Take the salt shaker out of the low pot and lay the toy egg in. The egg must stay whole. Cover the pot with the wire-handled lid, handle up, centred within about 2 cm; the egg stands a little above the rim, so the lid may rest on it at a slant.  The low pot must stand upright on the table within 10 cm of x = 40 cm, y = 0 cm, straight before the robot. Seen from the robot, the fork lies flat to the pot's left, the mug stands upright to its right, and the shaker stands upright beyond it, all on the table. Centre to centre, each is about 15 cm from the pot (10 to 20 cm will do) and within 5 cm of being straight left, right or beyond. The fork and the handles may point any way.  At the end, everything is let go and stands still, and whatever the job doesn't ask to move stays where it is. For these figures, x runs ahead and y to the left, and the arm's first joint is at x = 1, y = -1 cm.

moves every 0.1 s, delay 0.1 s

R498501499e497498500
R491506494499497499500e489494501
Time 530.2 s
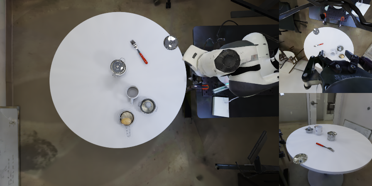C587 R548744287487598513523516404088e672682303

R480512488498494498500e477487502
R467521479497490498500e461479503
R454531470495487497500e443473503
R445542463494484495500e427469501
R439552457493483494500e411469497
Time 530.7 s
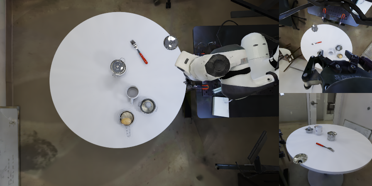C587 R539752280487599510533513406088e661678303

R435563453493482493500e399473492
R435574451493482493500e390480486
R438584450494482493500e385489480
R443593451495482493500e385500474
R449599454497482494500e388511468
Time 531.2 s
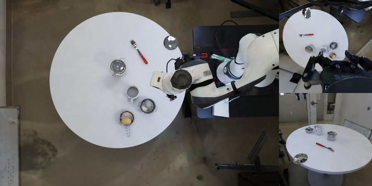C587 R519779263493600501553504415088e629671298

R457602458498483495500e394521464
R464601463499485496500e404529463
R472596469499486497500e416534462
R478587476500488498500e429536464
R483574482500489499500e443535468
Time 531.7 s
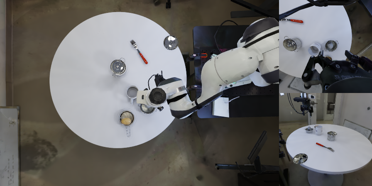C587 R511817251499600499568500427088e597678287

R486558487501491500500e458530474
R488538491500494501500e472522482
R489519494500496501500e485513489
R490505497
R491498498
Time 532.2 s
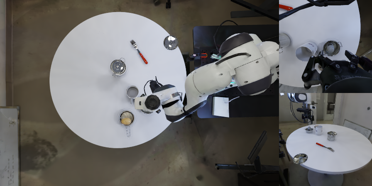C587 R509833248501600501573500432088e585686280

R492496499
R494497499
R495498499
R497499499
R498499499
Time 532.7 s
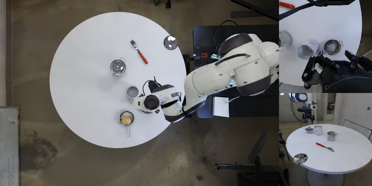C587 R507832248500600500574500432088e584687279

hold
hold
hold
hold
R499512499500500500464
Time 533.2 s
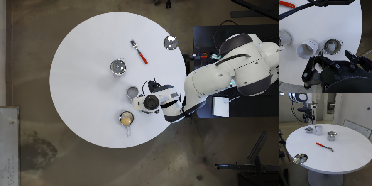C587 R507832247500600500574500432088e584687279

R499523499500500500464
R498532498500500500468
R498537498500500500478
R497534497500500500488
R497530497
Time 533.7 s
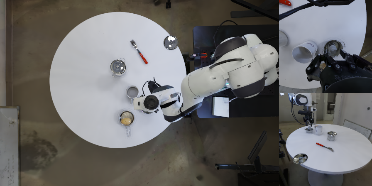C587 R507841248500600501574500432052e580691277

R497522496
R497517496
R498512496
R498509496
R499505496
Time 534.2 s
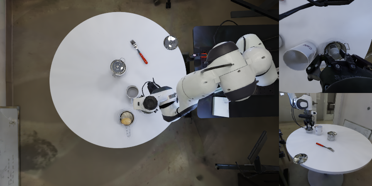C587 R507848248500600501574501432052e576695275

R499503496
R500502496
R500501496
R501501496499500500460
R501501497499500500460
